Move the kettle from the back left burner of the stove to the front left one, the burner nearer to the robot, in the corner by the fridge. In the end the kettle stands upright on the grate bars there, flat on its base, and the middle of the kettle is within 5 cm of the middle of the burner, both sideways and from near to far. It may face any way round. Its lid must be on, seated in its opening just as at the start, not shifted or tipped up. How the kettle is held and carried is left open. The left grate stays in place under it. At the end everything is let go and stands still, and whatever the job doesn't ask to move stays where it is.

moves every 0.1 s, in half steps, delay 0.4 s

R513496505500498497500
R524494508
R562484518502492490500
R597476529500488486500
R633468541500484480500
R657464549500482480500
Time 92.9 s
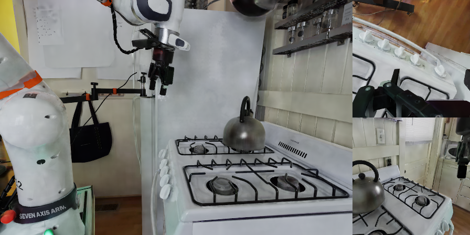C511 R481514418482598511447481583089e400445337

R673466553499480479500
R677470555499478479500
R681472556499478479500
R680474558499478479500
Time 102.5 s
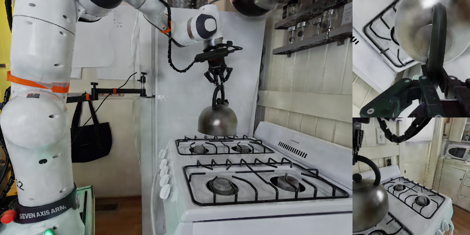C511 R550508463526595518415513551018e445447369

R438526490500506497490
R452534488500506497490
R459540486500506497490
R463540488500506497490
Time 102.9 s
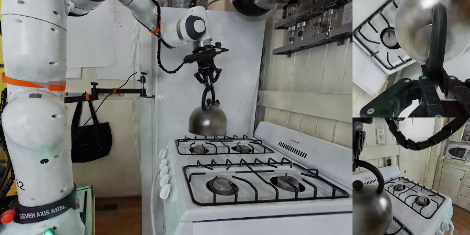C511 R539509465526595518415513552018e439445366

R468530489500506497490
R475524488503506497490
R479520487503506497490
R481522485503506497490
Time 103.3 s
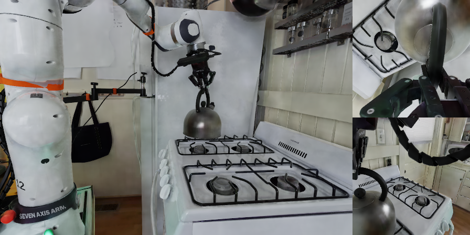C511 R535514465526595517416513552018e437444365

R481524485501506499490
R481524485500506497490
R483522485500506497490
R485516487500506497490
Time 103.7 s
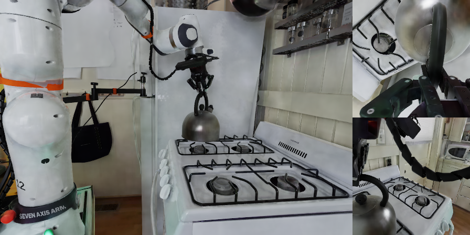C511 R534516466526595518416514552018e436444365

R483510488501506499490
R483506488
R485504490
R485504490
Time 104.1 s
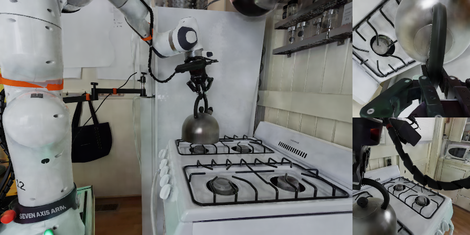C511 R533519465526595517416514552018e436444365

R485504490
R485504490
R488502490
R490502493
R496502496
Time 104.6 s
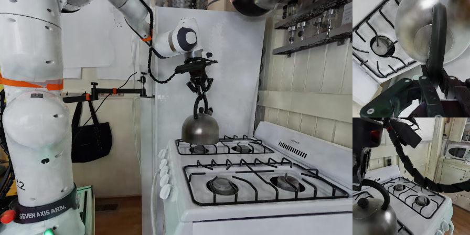C511 R533520465526595518416513553018e436444364

hold
R504502502
R504502504
R504502504
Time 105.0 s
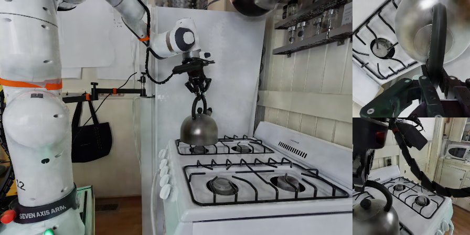C511 R531520463527595517417514554018e434443363

R504502504
R504502504
R504502504
R504502504
R504502504
R504500504500500500531
R503500503500500500531
R503500503500500500530
R499508499499500501521
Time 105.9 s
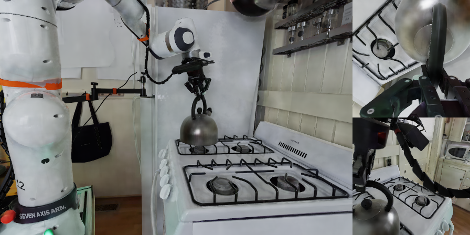C511 R531520463527595517417514554018e434443363

R497514497497500503512
R496514496
R496514496
R496510496
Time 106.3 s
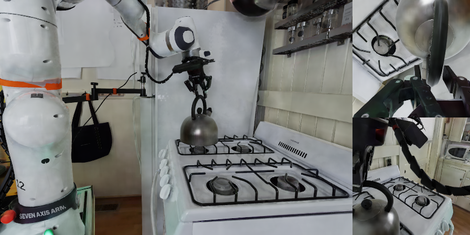C511 R532518464529594519417514554046e434443363

R496506496
R496502496
R496500496
R496498496
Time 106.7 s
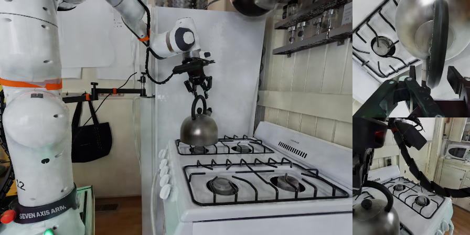C511 R532520464528594518417514554049e434444363

R497498497
R493478493500500500518
R488460490500500500518
R476420484500500500532
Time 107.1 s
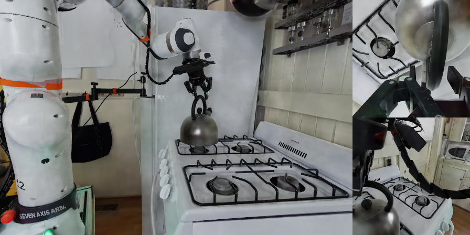C511 R532520464527595518417514554049e434444363

R467388479500500500523
R465382481501498499518
R466392485503498500509
R476432492
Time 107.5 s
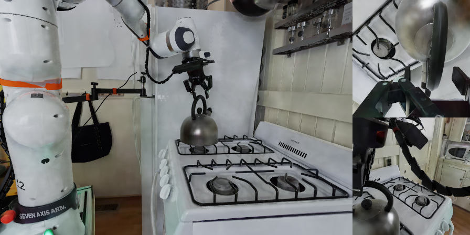C511 R531517463527595517417514554070e433443362

R486468500
R491492505
R496502510501498504500
R496502510503498506500
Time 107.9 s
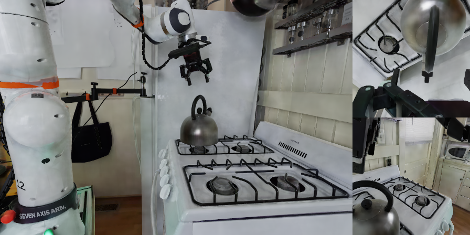C511 R527502460529594516418516555088e429442359

R497502511
R497500511
R500498508
R503498506
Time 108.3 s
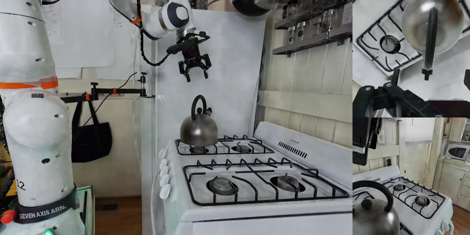C511 R526500459529594516418516555088e427442358

R503498503
hold
hold
hold
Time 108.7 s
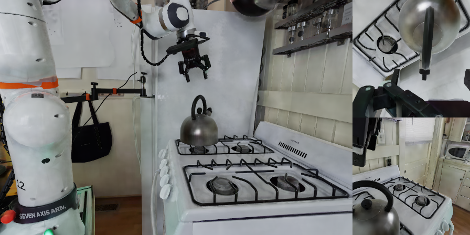C511 R525500460528595517418514555088e428442358

hold
hold
hold
hold
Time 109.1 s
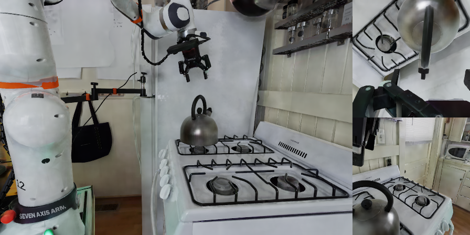C511 R526500460527595517417514554088e428442358

hold
hold
hold
hold
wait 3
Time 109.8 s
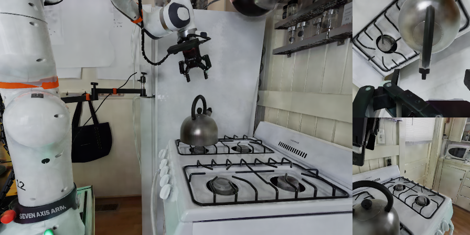C511 R526500460527595517417514554088e428442358

hold
hold
hold
hold
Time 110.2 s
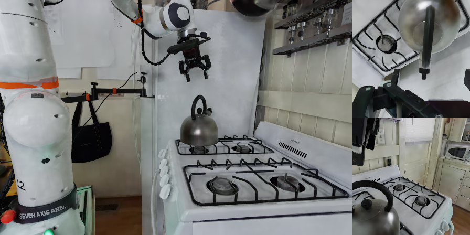C511 R526500460527595517417514554088e428442358

done
